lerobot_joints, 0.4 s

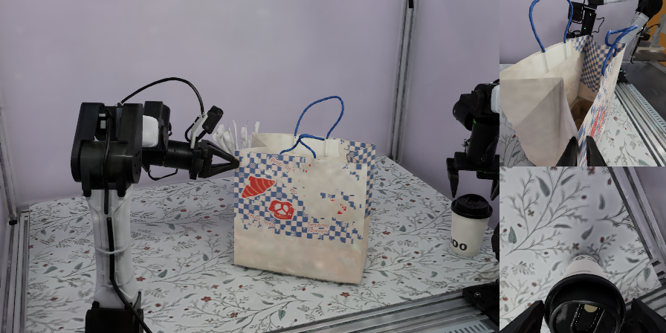R joints -8 67 56 -70 4 22, 201 -436 137, 13 -9 -99, -50 -86 1, 79. L joints -21 98 73 -24 75 43, 297 110 248, -18 -96 -21, -98 17 8, 7. Camera -772 430 721, 87 -29 -40, -32 -95 0
{"right_j1.pos": -8.2, "right_j2.pos": 67.5, "right_j3.pos": 55.7, "right_j4.pos": -70.2, "right_j5.pos": 3.5, "right_j6.pos": 21.6, "right_grip.pos": 88, "left_j1.pos": -20.8, "left_j2.pos": 98.0, "left_j3.pos": 73.2, "left_j4.pos": -24.4, "left_j5.pos": 74.5, "left_j6.pos": 43.0, "left_grip.pos": 8}

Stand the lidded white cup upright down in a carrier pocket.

{"right_j1.pos": -8.5, "right_j2.pos": 67.9, "right_j3.pos": 55.2, "right_j4.pos": -69.5, "right_j5.pos": 2.7, "right_j6.pos": 21.0, "right_grip.pos": 89, "left_j1.pos": -20.8, "left_j2.pos": 98.0, "left_j3.pos": 73.2, "left_j4.pos": -24.4, "left_j5.pos": 74.5, "left_j6.pos": 43.0, "left_grip.pos": 0}
